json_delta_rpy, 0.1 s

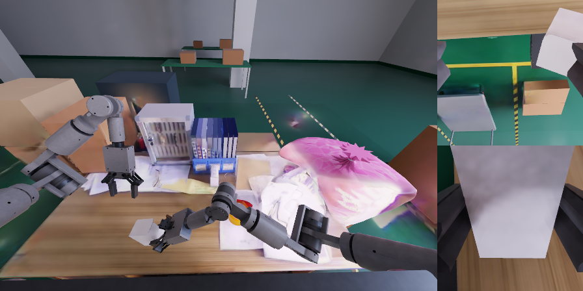R 336 226 157, 8 70 -71, 99 -14 -3, 48. L 440 356 274, -42 5 -91, -10 -100 -1, 73. Base. Camera 103 -2 812, 77 -3 -64, -2 -100 2

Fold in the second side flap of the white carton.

{"right": {"position": {"x": 0.1, "y": -0.3, "z": 15.9}, "rotation": {"roll": -3.8, "pitch": 0.1, "yaw": -0.5}, "grip": 0.61}, "left": {"grip": 1.00}}
